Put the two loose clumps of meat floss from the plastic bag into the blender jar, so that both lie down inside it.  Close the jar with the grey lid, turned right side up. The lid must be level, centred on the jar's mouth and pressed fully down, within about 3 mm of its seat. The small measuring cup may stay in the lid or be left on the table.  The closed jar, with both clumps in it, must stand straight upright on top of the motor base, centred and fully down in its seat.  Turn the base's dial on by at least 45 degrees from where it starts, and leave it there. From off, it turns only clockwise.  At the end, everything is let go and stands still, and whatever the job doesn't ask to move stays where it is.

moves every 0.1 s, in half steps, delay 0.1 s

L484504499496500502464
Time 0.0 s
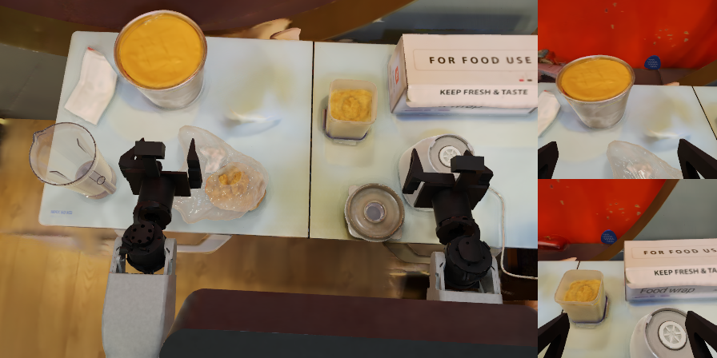C575 R575709319504534594600500496089e561702161 L454713327505536593600499495089e450702168

L464510496490500507464
L425518492481502511478
L395520492475504515500
L373520493471504522500
L371522493469506522500
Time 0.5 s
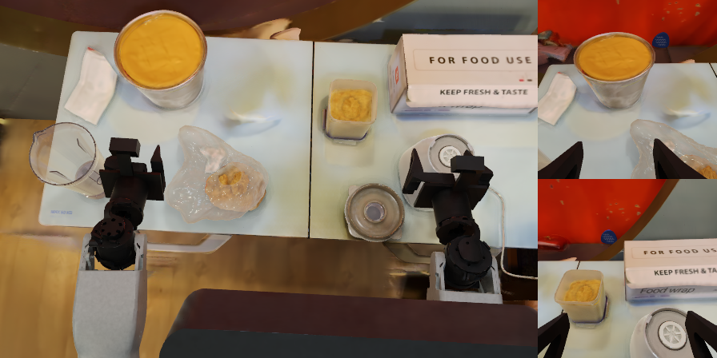C575 R575709319504534594600500496089e561702161 L435718324502552585600507494053e439702170

L382524494471506520500
L390524494475504517500
L426530502483502513500
L456538506488502507500e447488519
L483548517494502502500e471496520
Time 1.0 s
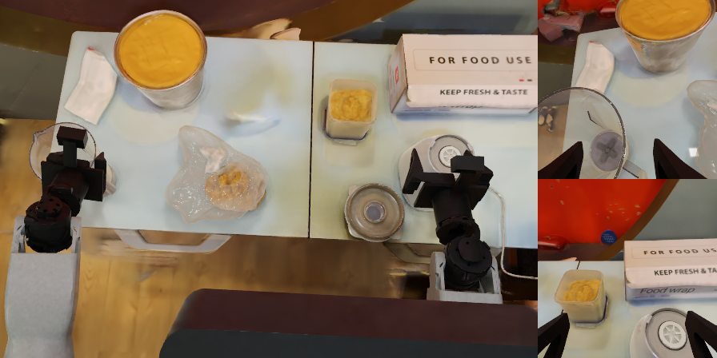C575 R575709319504534594600500496089e561702161 L412725324497567574598517488053e419699176

L493558522
L495548522
L493532518
L494516508
L494504504
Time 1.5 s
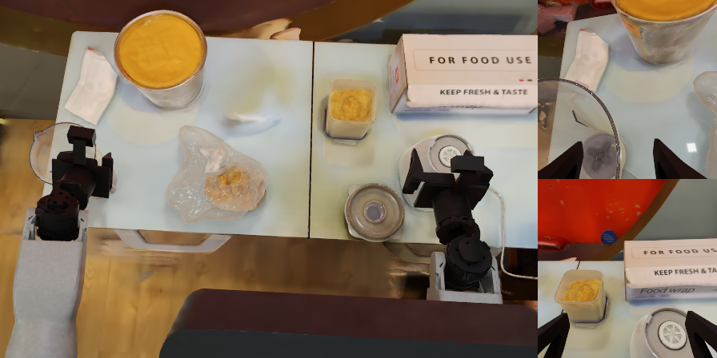C575 R575709319504534594600500496089e561702161 L412736328498568573598515488053e417700180

hold
hold
L498500502500500502469
L498500504500498502469
L501502510500498502482
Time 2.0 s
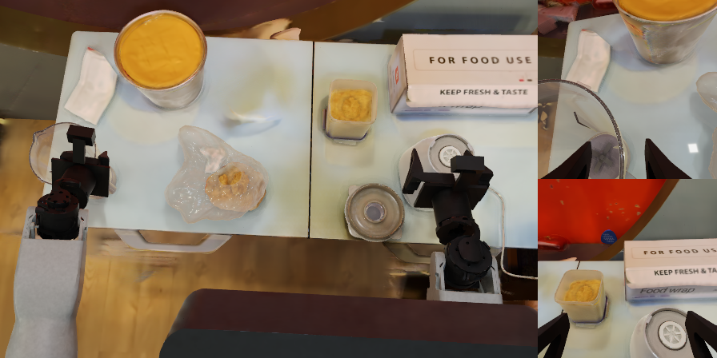C575 R575709319504534594600500496089e561702161 L412736329498568573598516488020e417700181

L501504516
L501504514
L499502510
L496500504500500502484
L498500500500500502484
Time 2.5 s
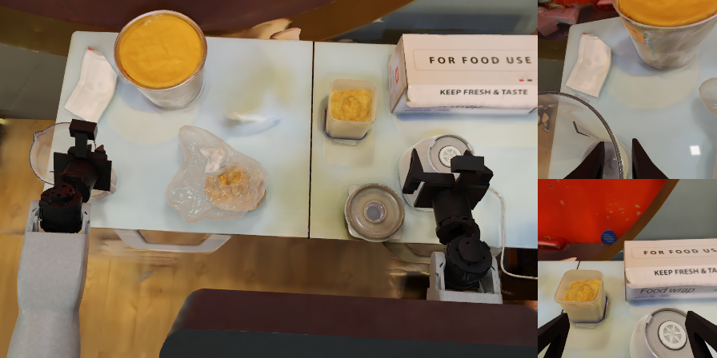C575 R575709319504534594600500496089e561702161 L412737332497568573598517488011e418701183

L498502498500498502495
hold
Le492496500
Le490496501
hold
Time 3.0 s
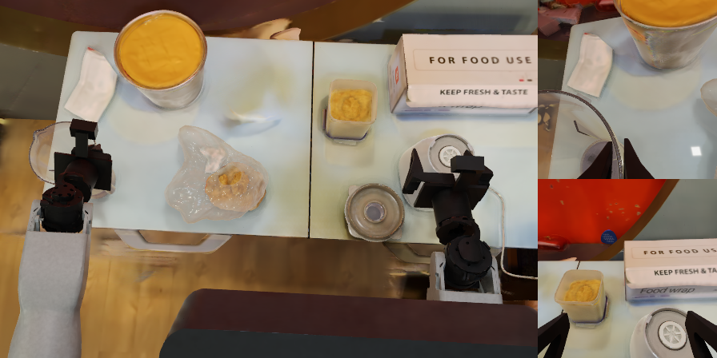C575 R575709319504534594600500496089e561702161 L412737332496568573598517489009e417701183

hold
L500480500500502500500
L500462498500504500500
L502462492500518500500
L500460492504530502500
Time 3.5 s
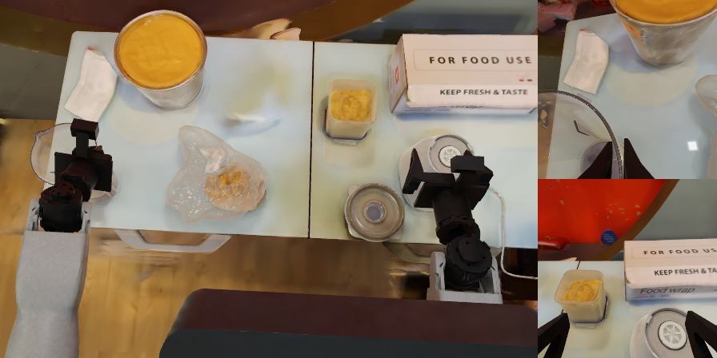C575 R575709319504534594600500496089e561702161 L415735330502570571598514484009e412698182

L489470483506544504500
L483478475506554506500
L484486471504562504500e369408493
L484492469502566504500e374404505
L483494477504556504500e397418514
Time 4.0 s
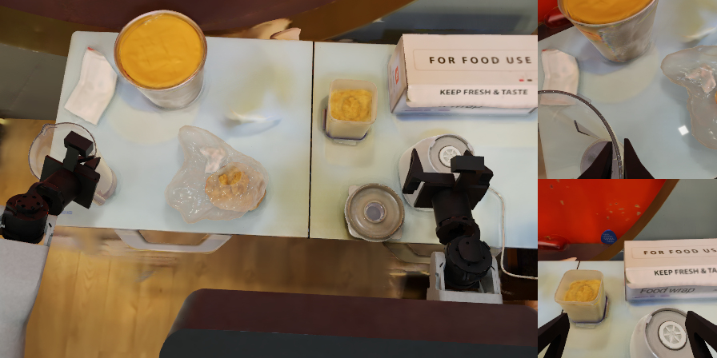C575 R575709319504534594600500496089e561702161 L414734323530569566584515447009e392685179

L481498485504544504500e421434518
L484496495504522504500e457462512
L492492504504506502500
L504486508
L506486508
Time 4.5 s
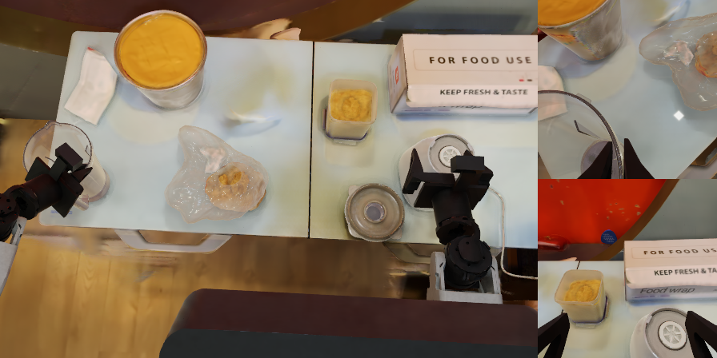C575 R575709319504534594600500496089e561702161 L410735320539570559571517432009e380676181

L504486508
L505484510
L502486508
L500490506
L498494504
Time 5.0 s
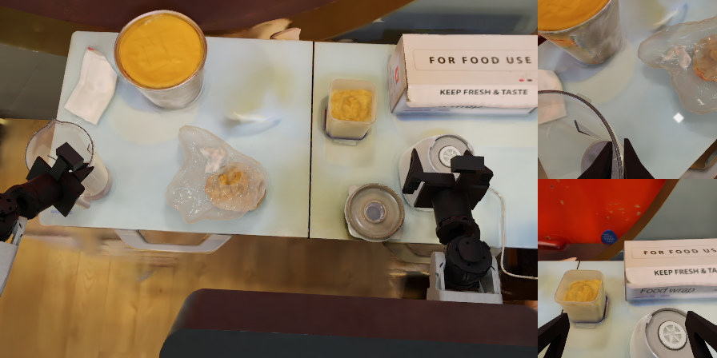C575 R575709319504534594600500496089e561702161 L411734320540569560571518432009e380676181

hold
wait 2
L502506502500500496500
L502512500500500492500
L500516500
L498520500
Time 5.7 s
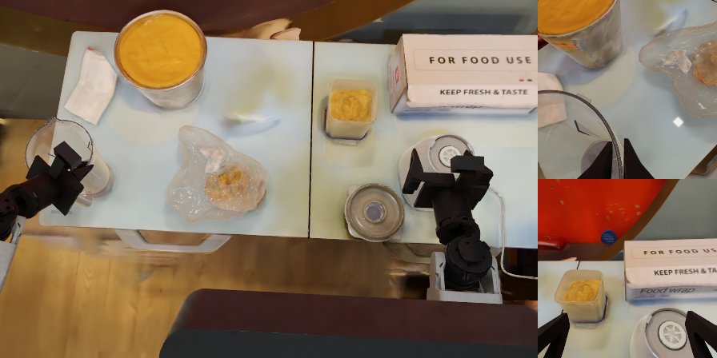C575 R575709319504534594600500496089e561702161 L411734321542567561572516432009e380676182

L500516500
Re514500499 L500508502
Re514500499 L498504502
L498504500
L500504500498500500530
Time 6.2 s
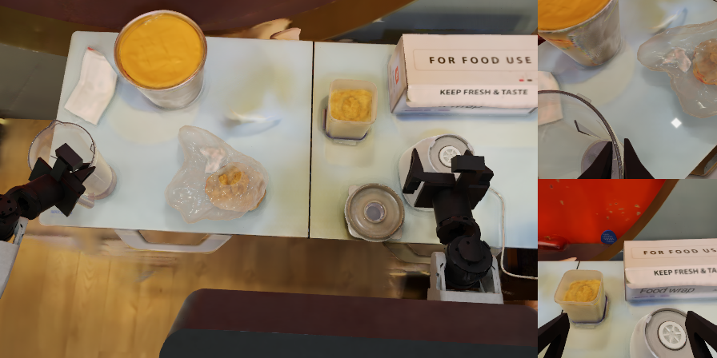C575 R576709319504534594600500496089e563702161 L411736321543567560572515432009e381677182

L500504500498500500530
L498508498498500500520
L500512492
L500510492
L500508494
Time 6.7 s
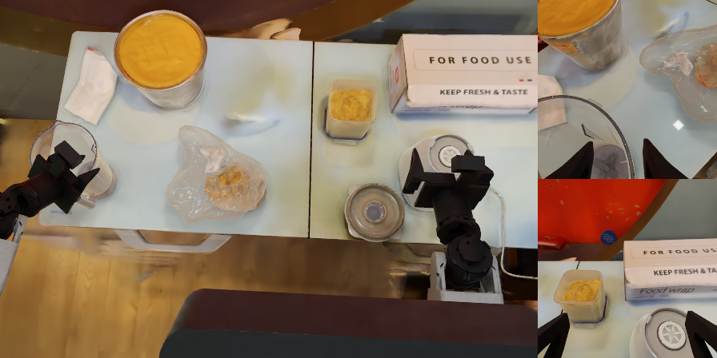C575 R576709319504534594600500496089e563702161 L411735322543566561572516432037e381677182

L500506496
L500486496498500500532
L500466496498500500533
R488508501498494498473 L500448492504494500519
R474514501496488496473 L501444484510486497500
R448530501492476492485 L504468466518474493500
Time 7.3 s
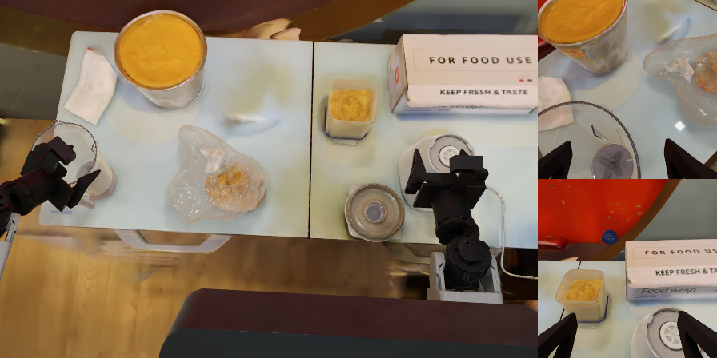C575 R574709320502535594600500498068e565702161 L410727322540565564574518435069e382677179

R428546502487466489500 L509496449521466489500
R408558503483458485500 L512516435527456484500e642546382
R404560505483454483500 L504516432533448482500e674548378
R400558507483452483500 L498514434541440482500e704550383
R404558509483452483500 L494518426547430479500e732546387
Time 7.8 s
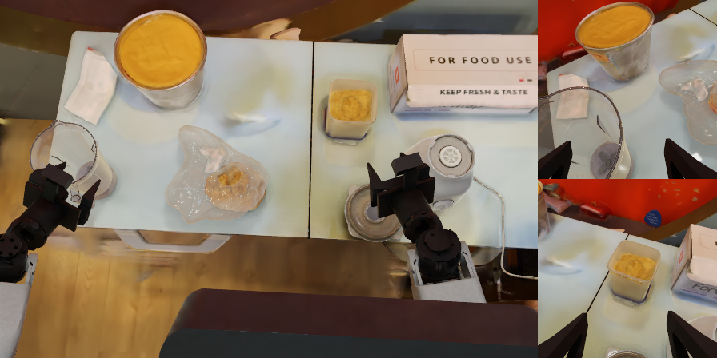C575 R548724319472549582593492536061e581703168 L411726314526549583589521460069e402683161

R406558511483454481500 L494530418553422475500e761544398
R409556513483454481500 L491540408556414471500e786540412
R407554515485452483500 L489548406558408469500e793536432
R407554517485452483500 L489556404562404465500e788530450
R403560517483452481500 L489562408558406465500e761526470
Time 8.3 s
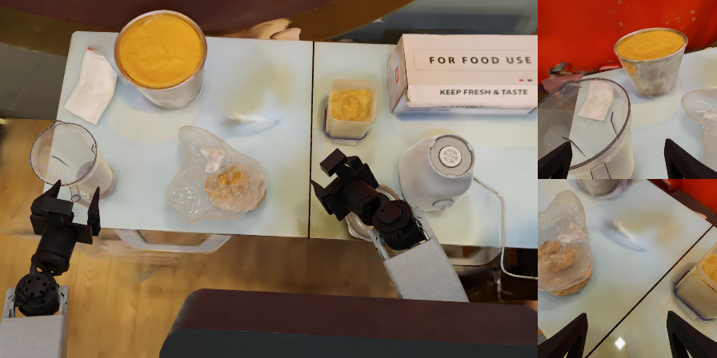C575 R522739319450565557569490572061e594705189 L409728308505528596598518490069e427689152

R393564516483448481500e510506644 L489564416556410465500e730522485
R383568516481444481500e495504659 L485558453547424471500e671530513
R375574517479438479500e477500673 L481552489535438476500e612536536
R375572519479438477500e464496676 L481542527521460483500e551540553
R375572519479438477500e448490677 L491520561508490494500
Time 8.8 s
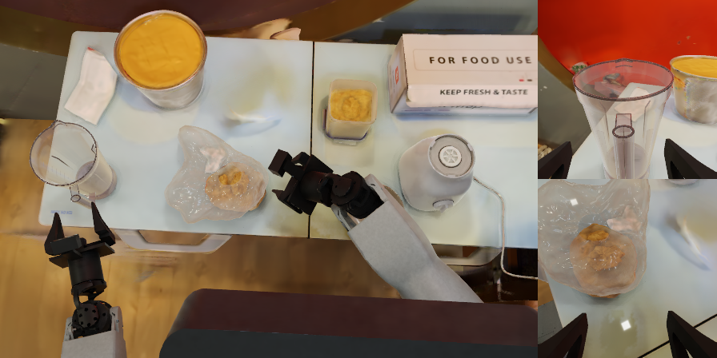C575 R503752318443576530541494591061e594705213 L406741301466509593594498535069e449694152

R387558518483448481500e444490653 L483494557
R405544517487456485500e445488629 L470492540
R439526519493470488500e461490590 L489502521e477506515
R469506522498486494500e477492551 L500504508e482500503
R491494519
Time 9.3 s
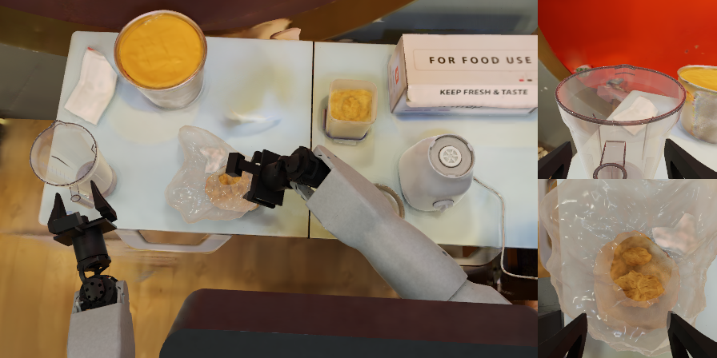C575 R486760320445583508516500599061e588704232 L404739312467506594594499533069e448699161

R500498504 L496500498
L496500498
L496500498
L496500498
hold
hold
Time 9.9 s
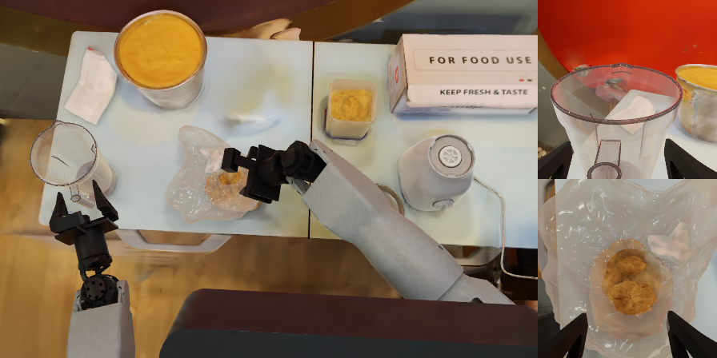C575 R486760320445583509516500599061e586704234 L403739311467506594594499533069e447699161

hold
hold
R498510502 L498502500500502500461
R492520506 L496502500500504500461
R484538509 L494504500500506500475
R477548511 L494506498500508500500
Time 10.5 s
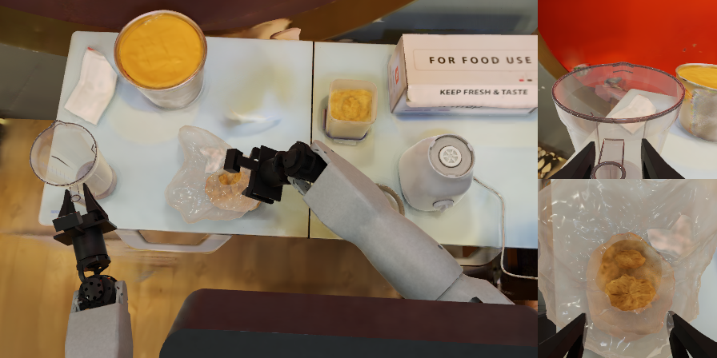C575 R487765321445583509516500599061e585705234 L403739311469507595595499532027e445699161

R473544512 L494506500502506500500
R476538507 L494504500502506500500
R484528507
R492522506
R494514504500500500492
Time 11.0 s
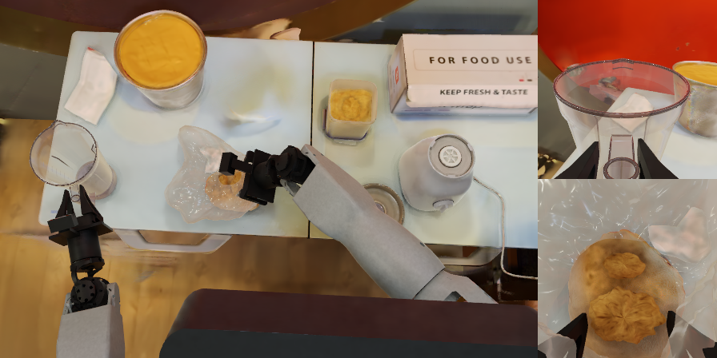C575 R483774323445583508516501599061e579705235 L401741311472507596596499528029e443698161

R496510502500500500492
R494502502502498502473 L502500500500500500477
R492498502502498502478 L502500500500500500477
R494498502502500500488 L502500500500500500489
R496498502500500500488 L502500500500500500492
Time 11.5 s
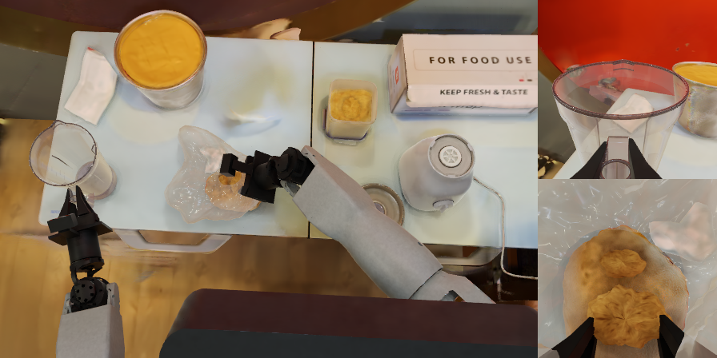C575 R483776323445583508516501599044e579706235 L401740311472506596596499528015e443698161

R494498502500500500488 L500500500500500500492
R494498502 L500498500500500500492
R496498502
hold
R496480500 L502484500
R494460500500502502490 L502466500500502504490
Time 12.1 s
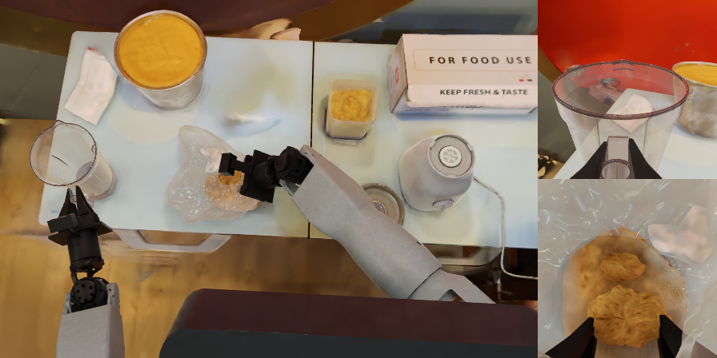C575 R483776323445583508516501599044e578706235 L401740311472507596596499528015e442698160

R470438504502506508490 L512466503501508516490
R448430503505510512490 L518468507506514528490
R426426504505516518490 L523476513508520540490
R398418498505518524490 L523482515508522544490
R383414492505518526490 L523488515508522546490
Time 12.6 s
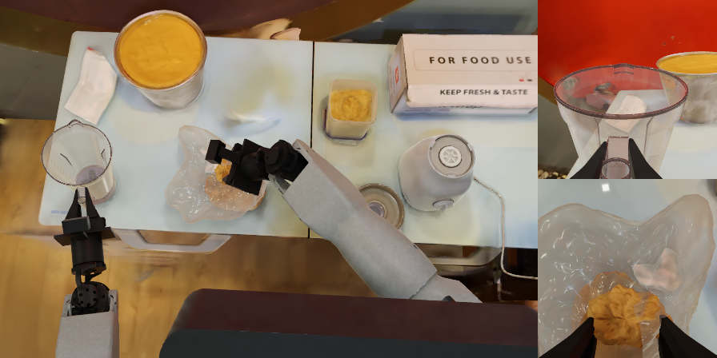C575 R471758327438576519527498596044e572707232 L408739311484503599596523514015e437696158

R383414492505518526490 L523490515508522546490
R398422496503518522490 L525492517508524546490
R412430501503518520490 L527490519508524544490
R436448499503512516490 L525488521508524544490
R456466496501506512490 L525484521510522543490
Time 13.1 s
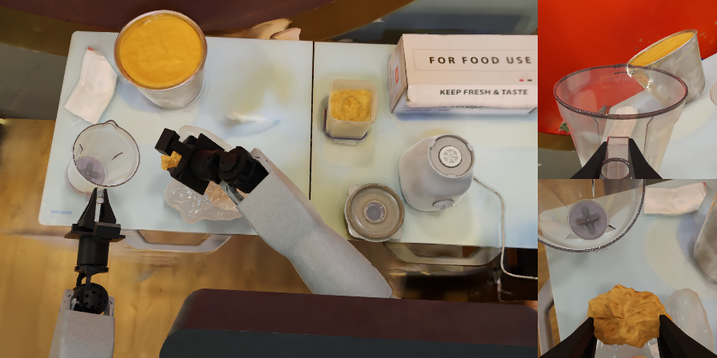C575 R446740326430563532541499591044e555709225 L415743312505502600581559495015e429695160

R480484497500504506490 L527482521512524543490
R498496502 L527482523512524543490
R504502502 L525484523510524542490
L521484523510522538490
L513478521510516528490
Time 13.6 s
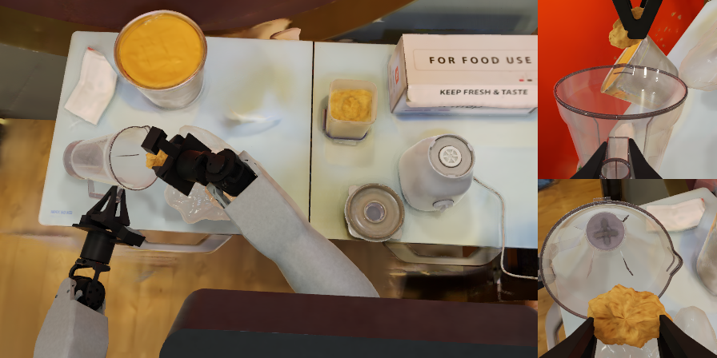C575 R444738326429562533542500591044e551709224 L423747313526506596550584481015e421695164

L507476520511510519490
Re508500508 L501474516510502507490
Re510500507 L499474514508500502490
L497474514508498500490
L497474514508500500490
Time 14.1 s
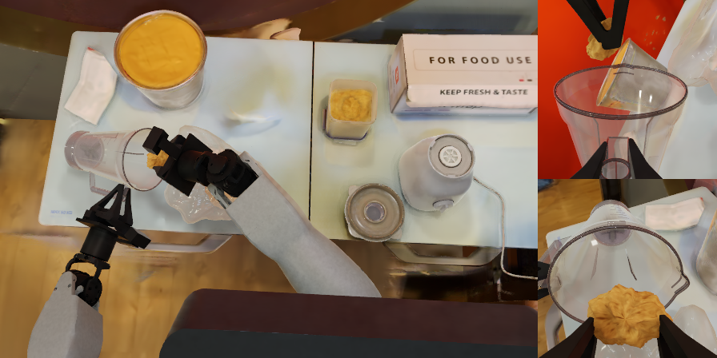C575 R444739326429562533543501590044e552709224 L425747314530508595541589480015e417694165

L497472514508500500490
L497472514508500498490
L499476512508500500490
L498484508
L498492504
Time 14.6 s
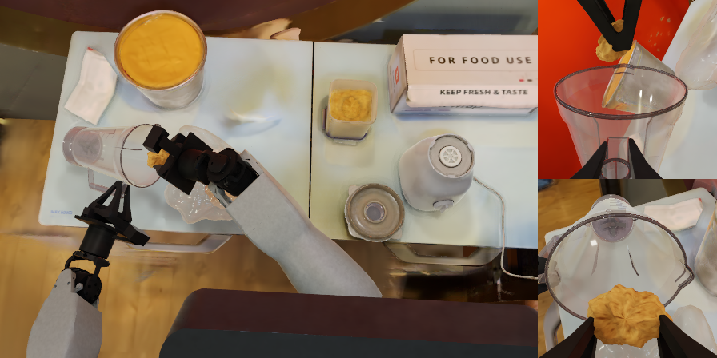C575 R444738326429561534543500590044e552709225 L425744316530504595542589483015e417694166

hold
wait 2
R490508503502496500490
R478516507506492500490
R463526514510488499490
R453536519512486499490
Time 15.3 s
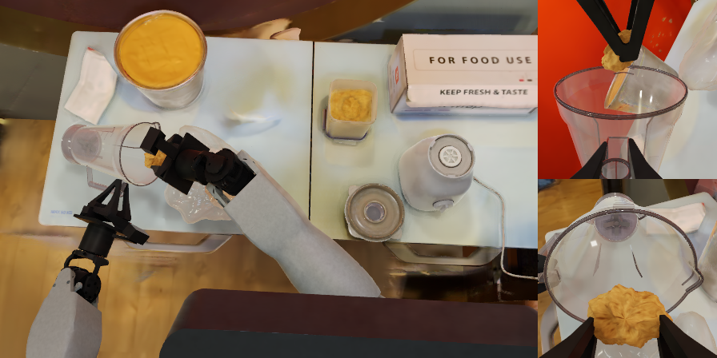C575 R441742327427560533539497592044e551708228 L425744316530504595542589483015e417694166

R445536519514484501490
R441530519516484501490e477482553
R453524517512488499490e485484549
R469518518508490500490
R487506517504496500490
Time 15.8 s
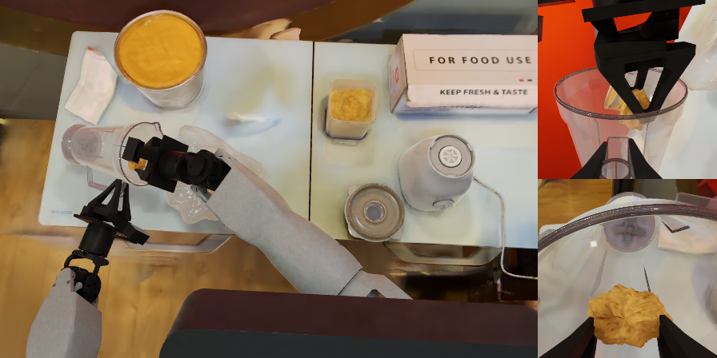C575 R430750330423557530527486595044e548706237 L425744316530504595542589483015e417694166

R492500508
R496500500500500500514
R494498496500500502512
R496498498500500502509
R496500496
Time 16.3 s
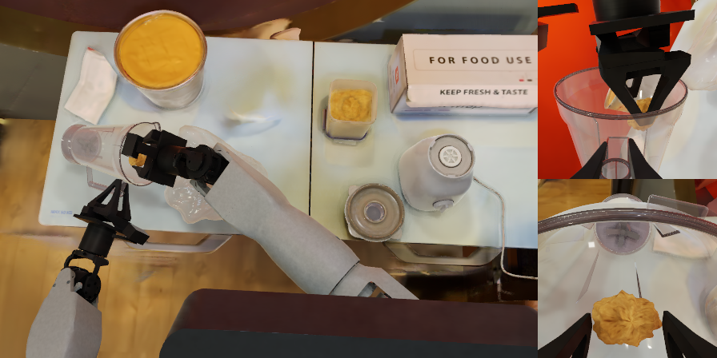C575 R430750332423557530527486595054e547705239 L424744316530504595542589483015e417694166

R496500496
hold
hold
hold
R512492497
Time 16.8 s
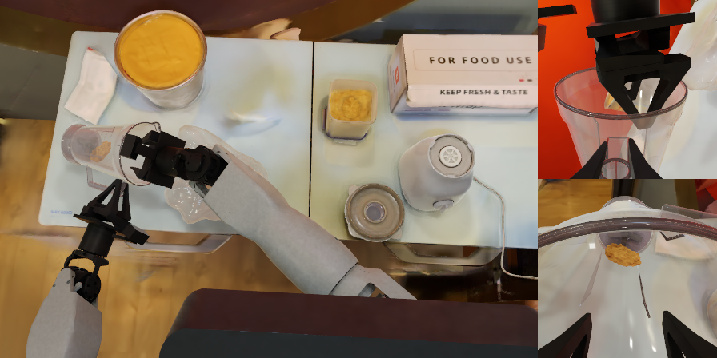C575 R429750331423556530527486595054e548705238 L424744316530504595542589483015e417694166

R526484493
R551468483
R581464480
R597478481496506494500e587514471
R597492481494512494500e580512466
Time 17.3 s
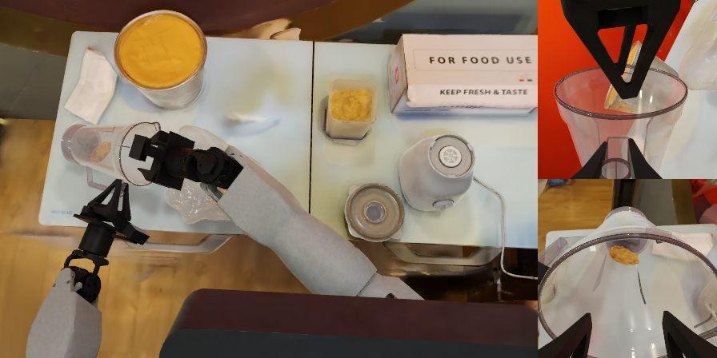C575 R440741328423556530527486595054e556707233 L424744316530504595542589483015e417694166

R593520481490520493487
R591546479485526491487
R593574475479534487493
R597588473475538487500
R585586471477534489500
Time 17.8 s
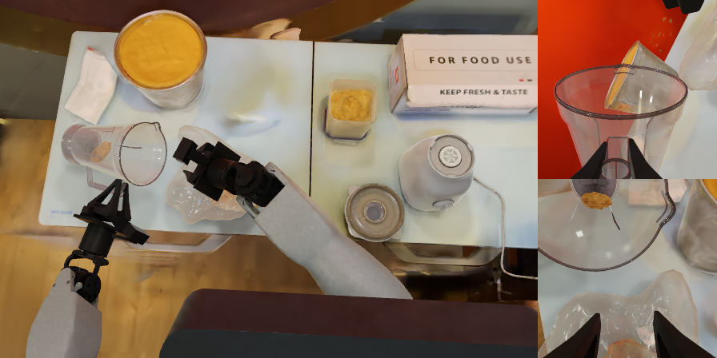C575 R463752325437566541550495586040e566710221 L424744316530504595542589483015e417694166

R575576476479532489500
R553554483486522493500
R538536490490516495500
R512514495496506498500
R498504496
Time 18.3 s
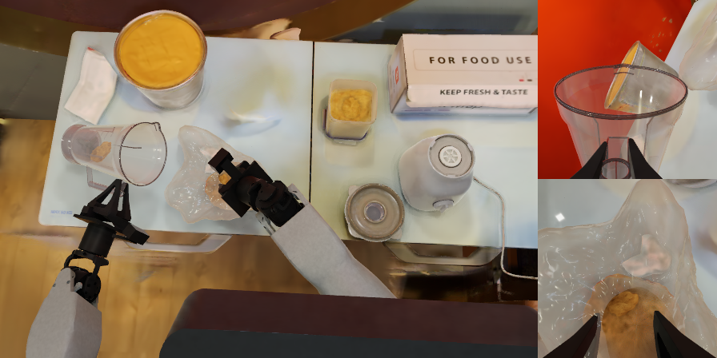C575 R476764322450575544565499576040e565711210 L424744316530504595542589483015e417694166

Re492500494
Re492500494
hold
hold
hold
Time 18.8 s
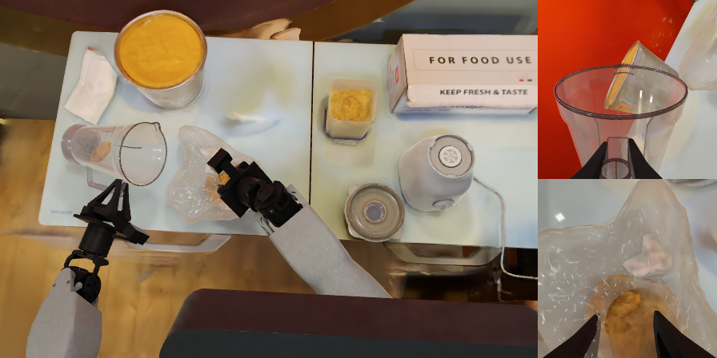C575 R476764322450574544565500576040e564711209 L424744316530504595542589483015e417694166

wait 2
R496508502
R492514506
R485528513
R477536521500502500500
R479534521
R483528515
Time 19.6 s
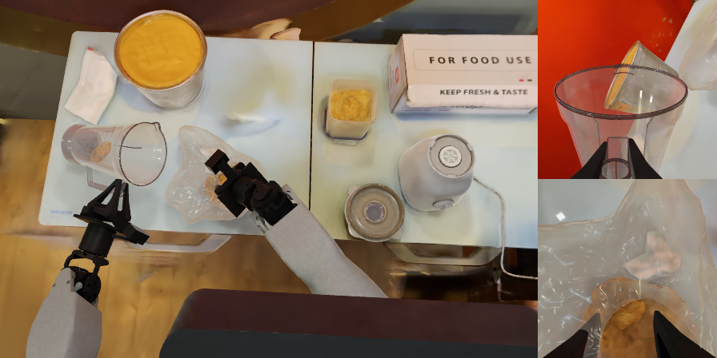C575 R472771324449575543565501576040e561711211 L424744316530504595542589483015e417694166

R492524508
R498522506
R500516504500500500492
R500512504500500500492
R500504504500500500473
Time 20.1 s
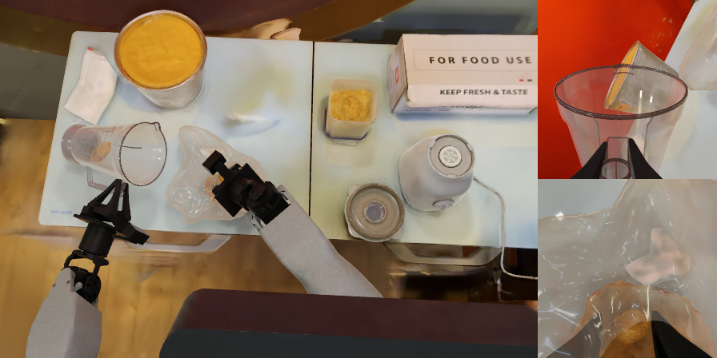C575 R471776325449575543565501576032e558711213 L424744316530504595542589483015e417694166

R500500504500500500478
R500500502500502500489
R500500502500502498490
R500500500500500498490
R500500502500500500490
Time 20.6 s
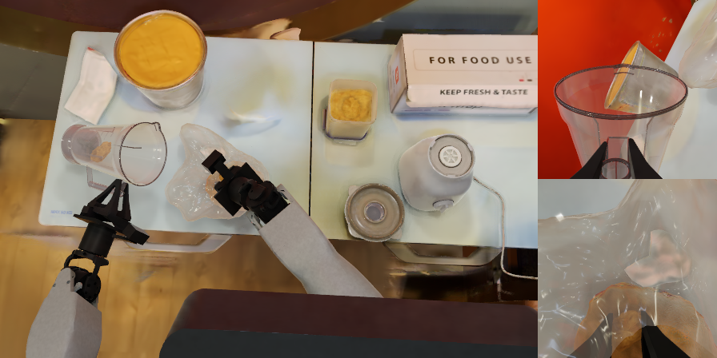C575 R471776325449574543566501576021e558711213 L424744316530504595542589483015e417694166

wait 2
R498478500
R496456500502498500490
R468428502510484505490
R444412505515472509490
R430404508521464511490
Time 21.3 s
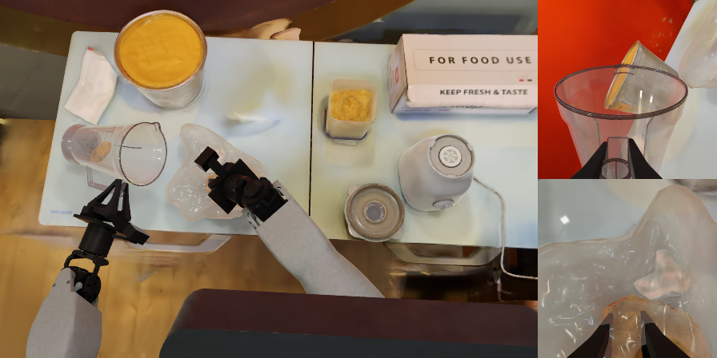C575 R464765323443571540558500582021e559711216 L424744316530504595542589483015e417694166

R423394518525462513490
R425398520525462513490
R427404518523464511490
R449430513516474507490
R467454512512482505490
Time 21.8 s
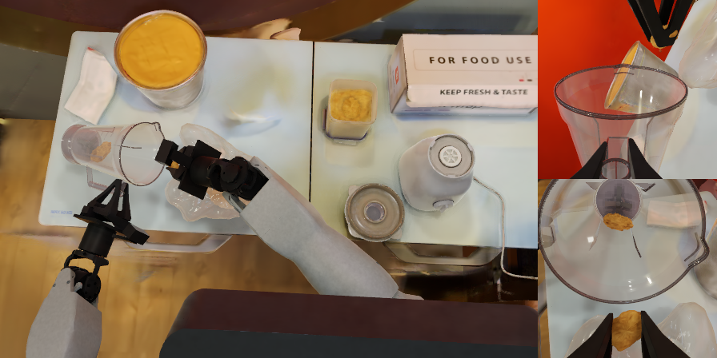C575 R446742326425558531530488595020e562709229 L424744316530504595542589483015e417694166

R484478505506492504490
R494492498
R500502496
R500504496
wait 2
R490508501
R478514503
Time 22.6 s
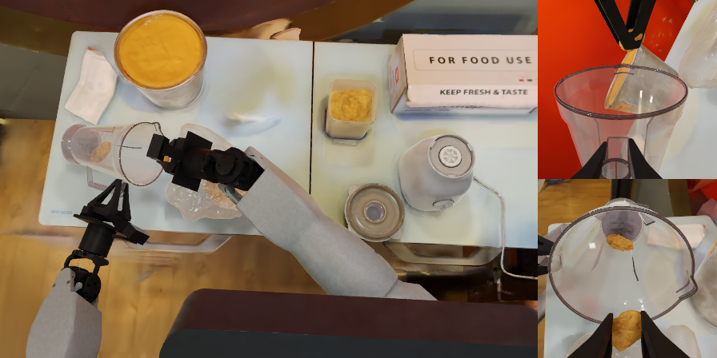C575 R444740327423556530527486595020e560708233 L424744316530504595542589483015e417694166

R462526510
R447528513
R441528517
R441526517502498500490
R453522515
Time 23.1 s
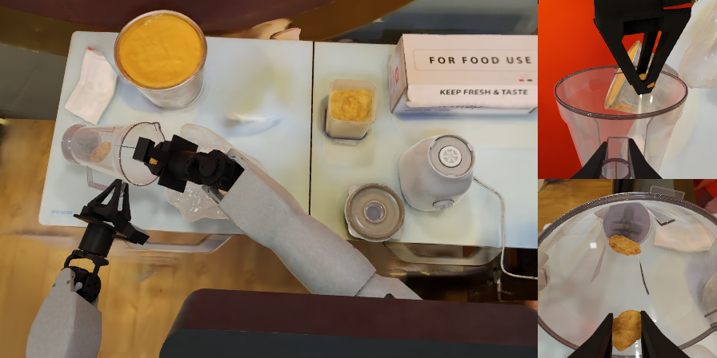C575 R433749329423556529527487595020e552706236 L424744316530504595542589483015e417694166

R465514514
R483506511e491492521
R492500506e503496516
R500496506500500500516
R507498510502502500516
